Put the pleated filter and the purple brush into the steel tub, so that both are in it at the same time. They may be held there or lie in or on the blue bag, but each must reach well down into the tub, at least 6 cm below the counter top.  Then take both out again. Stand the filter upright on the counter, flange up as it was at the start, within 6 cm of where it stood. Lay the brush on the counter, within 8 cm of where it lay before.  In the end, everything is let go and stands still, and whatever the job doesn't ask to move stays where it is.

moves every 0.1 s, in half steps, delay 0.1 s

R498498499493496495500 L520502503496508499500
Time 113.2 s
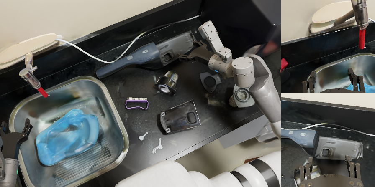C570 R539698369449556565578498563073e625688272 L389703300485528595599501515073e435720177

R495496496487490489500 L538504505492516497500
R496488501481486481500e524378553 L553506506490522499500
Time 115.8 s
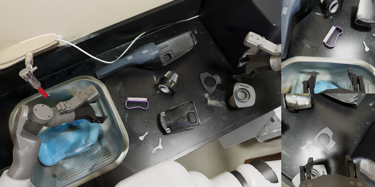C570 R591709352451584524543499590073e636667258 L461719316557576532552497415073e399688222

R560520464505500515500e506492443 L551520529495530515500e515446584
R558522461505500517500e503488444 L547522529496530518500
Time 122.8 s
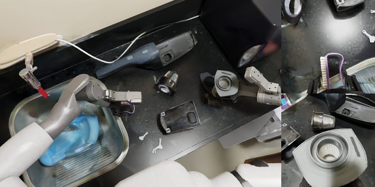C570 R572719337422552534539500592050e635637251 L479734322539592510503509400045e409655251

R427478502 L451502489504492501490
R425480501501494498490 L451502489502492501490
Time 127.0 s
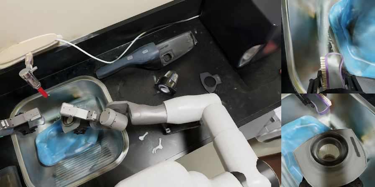C570 R428743306432572513518500598050e553696308 L383750310519592535544524413044e391664213

R450550491 L481544517491490507490
R456554493 L483544517491488507490
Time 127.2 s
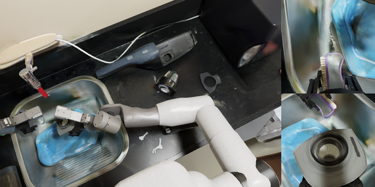C570 R422747304432572513518500598050e547696306 L381753312516593533546523414044e391665217

R476538496 L490528509494492506490
R486536497 L494524506494494504490
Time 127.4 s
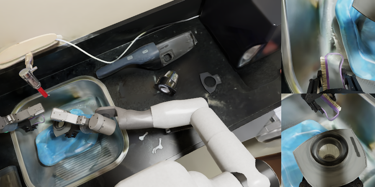C570 R418751304432572513518500598050e543697305 L380757314512594531549522415044e392666220

R485538501499500497490 L492524510494494504490
R486542497 L496526511494494504490
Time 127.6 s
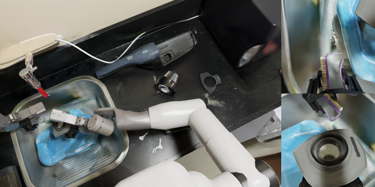C570 R416754304432572513518500598050e541697304 L379759315511595530550521416044e393667223

R489530500 L495520507496496505490
R494526500 L495516502497496503490
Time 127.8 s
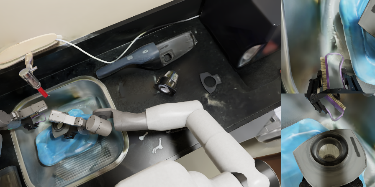C570 R415758304432573512518501598050e539697302 L379761316509595529551520416044e394668225

R496522501 L495514502
R496520499 L495512502497498503490
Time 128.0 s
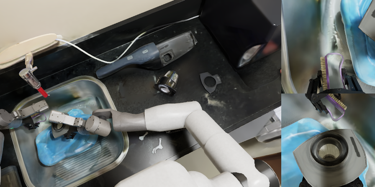C570 R414760304432573512518501598050e538697302 L379762317508596528552520417044e394668226

R496518499 L497510501
R496518499 L497508501497498501490e503512503
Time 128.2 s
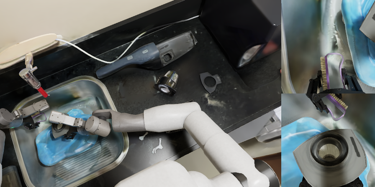C570 R413762304433573512518501598050e537698301 L379763317507596527552520417044e395669227

R498518499 L496510501
R498516499 L499508504499496502490
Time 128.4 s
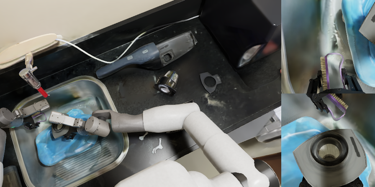C570 R413763304433573512518501598050e537698301 L378764317506596526552519417044e395669228

R501510498 L497506501
R501504498
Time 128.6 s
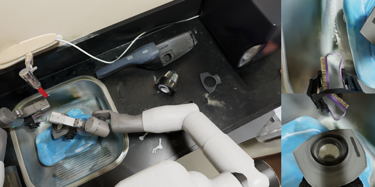C570 R413764304433573512519501598050e536698300 L378764317505596526553519418044e396670228

hold
hold
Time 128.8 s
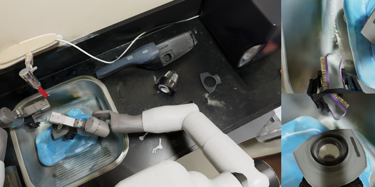C570 R413764304433573512519501598050e536698300 L378765317505596526553519418044e395670228

R510474497 L501488492503504497490
R520446497 L503474484506508494490
R513450498 L498476487506504496490
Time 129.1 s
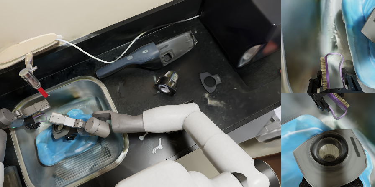C570 R414762303433574512518501598050e537698301 L379763316507596527552520417044e395670227

R522442504 L504462482508508494490
R539430503 L513446475512514489490
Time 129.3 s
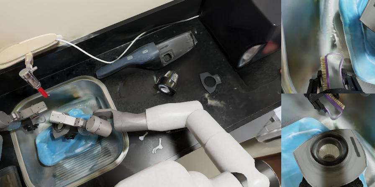C570 R416757303433573512518501598050e540697303 L379761315509595529550521416044e393668223

R547426512 L514440473513514488490
R548438513 L519446477510512489490
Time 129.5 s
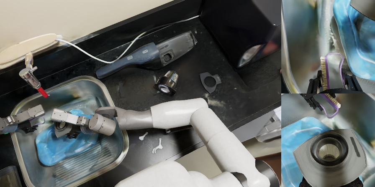C570 R420750304433573512518501598050e545697305 L380755312515594532547522414044e392667217

R556452516503500503490 L527454484507510492490
R559456519 L530460487506508494490
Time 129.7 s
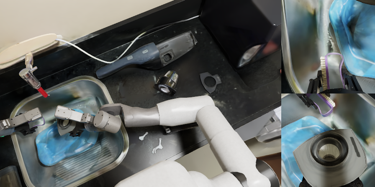C570 R426745305433573512518501598050e550696307 L382751310519592534544523413044e391665213

R564466518 L538466494504508495490
R565470519501500503490 L540470495502506494490
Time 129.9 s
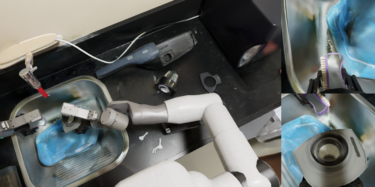C570 R432741307432572513518500598050e556695309 L386747309522591535542524412044e390664210

R565472521 L544476501501504496490
R567474520 L544482503499502497490
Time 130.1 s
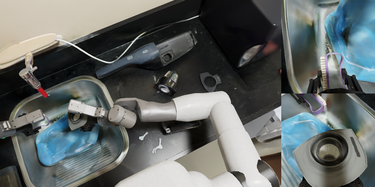C570 R438738309432572513518500598050e563694310 L390745308524590535541523412045e390663209

R565472519499500502490 L549486507498504499490
R565472519 L548486509
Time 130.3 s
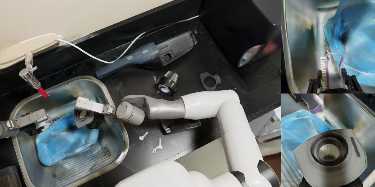C570 R445736311431571513518500598050e570692311 L394743309525590534540523411045e390663208

R567474520501502503490 L550488507499504497490
R567474520 L549488507
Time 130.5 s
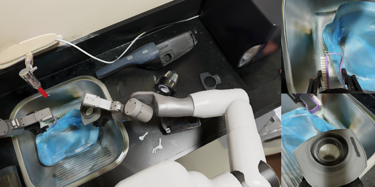C570 R451733313431571513519500598050e577690311 L399742309526591534539522411045e390663209

R567476520 L548488509498504499490
R567474520501502503490 L550488509498506499490
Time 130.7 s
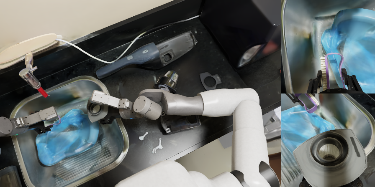C570 R458731314431571513519500598050e584688311 L404742310526591533539521410045e390662210

R567474522 L550488509499506497490
R567476520501502504490 L549490507499506497490
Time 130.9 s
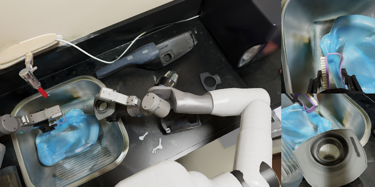C570 R464728316430570514520500598050e591685309 L409741311527591532537520409045e390662211

R568478522 L549490507498506499490
R571480521501502503490 L550490507498506499490
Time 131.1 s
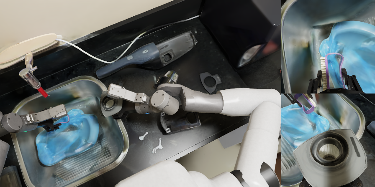C570 R471726318429569514520501598050e598682307 L413740311528591530536519409045e391662212

R568480522503504503490 L550490507499506497490e504510514
R569482520 L549492507499506497490e503510516
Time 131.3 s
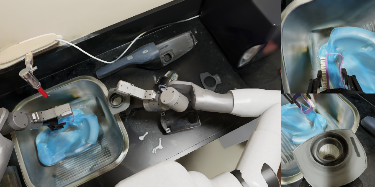C570 R478724320428568515521501598050e606678304 L418739312529591529534519408045e391662214

R570482519501504503490 L550494507498506499490
R571482521 L550494507498508499490
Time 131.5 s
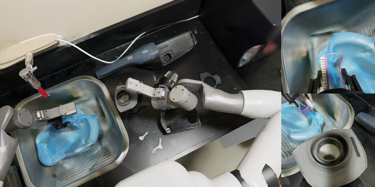C570 R484722322428567516522501598050e612673300 L423738313530591528532518407045e391663216

R571484521503504503490 L550492507498508499490
R571486521503504503490 L549492507498506499490
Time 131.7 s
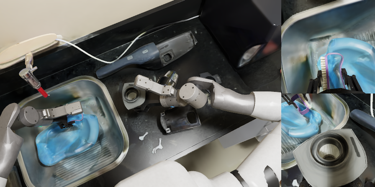C570 R491720324427566517523500597050e618669296 L428738313531591527530517406045e392663218

R572488519501504503490 L550492507501508498490
R572488519501506503490 L550494507501508498490
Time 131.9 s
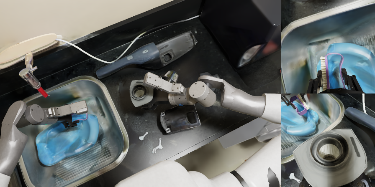C570 R498719326426565518524500597050e623664290 L433737314532591525528517405045e392663220

R572488519501506503490 L549494507498508499490
R572490519501504503490 L550494507498508499490
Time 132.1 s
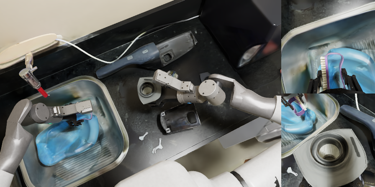C570 R505717328425563520526500597050e627658285 L437737315533591524525516405045e393663223

R574492520501506503490 L548494509498508499490
R575494521501508503490 L549496507498508499490
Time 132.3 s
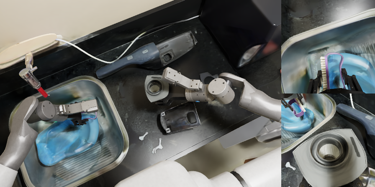C570 R512715330424562521526500596050e630653279 L442737315534591523522515404045e394663226

R575496521501506503490 L549494507498508499490
R575496521501506503490 L549494507498508499490
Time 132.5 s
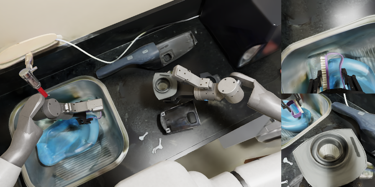C570 R519714331424560522528500596050e632648273 L447736316534592521520515403045e395664229

R577498521501506503490 L550494509498508499490
R576498519501506503490e501448460 L548494509498508499490
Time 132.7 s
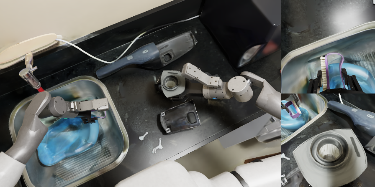C570 R526713333423559524530500596050e633644269 L452736317535592519517514402045e396664232

R577502517501508503490e498450465 L548494509498508499490
R578506513501506503490 L546494508498506499490
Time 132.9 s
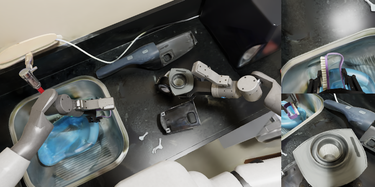C570 R533713335422557526531500595050e634640265 L457736317536592518514513402045e398664235

R578508509499506502490 L548494509498506499490
R580510509499506502490 L545494510498508499490
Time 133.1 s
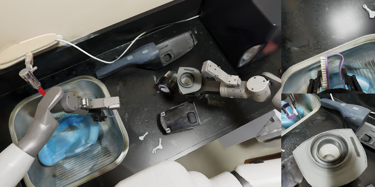C570 R540713336422556527533500594050e633636262 L462735318536592516512512401045e399664238

R578512507501506503490 L547496510498508499490
R579516505501506503490 L545496510498506499490
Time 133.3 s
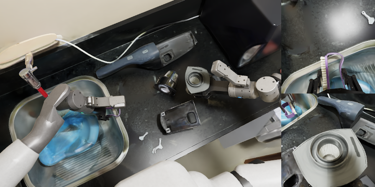C570 R547713337421555529534500594050e633634259 L467735319537592514509512401045e401664241

R576518502 L547496510498506499490
R577520500499506502490 L547496512498508499490
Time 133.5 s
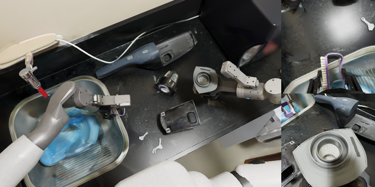C570 R554714337421553530535500594050e633632257 L471735320538592513507511401045e404664245

R575522497499506502490 L547498512498508499490
R576526495 L547498512496506499490e530486536
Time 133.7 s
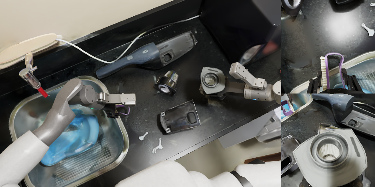C570 R562716337421553531537500593050e633631257 L476735321538592511504510401045e406664248

R574526495500504500490 L546500514496506499490e533484537
R573528492501506503490 L540502519497506501490
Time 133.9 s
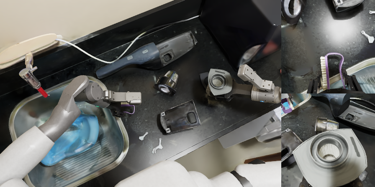C570 R569718337421552532537500593050e632631256 L481734322539592509502509400045e409663252

R572530489 L540504519495506502490
R570532489 L542506519493506502490
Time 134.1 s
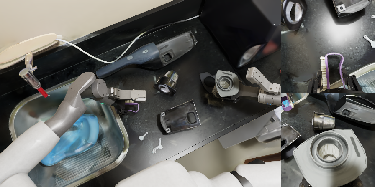C570 R576720336421551534539499592050e633631257 L486735323539592507499508400045e413662255

R570532489500504500490 L538510524491504501490
R570532489 L535514527491502501490
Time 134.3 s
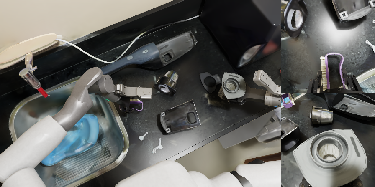C570 R582723335421550534539499592050e633632257 L490735325539592504497505400045e418662260

R568536488499504502490 L524526523494502500490
R560536492 L514536515494500500490e535500521
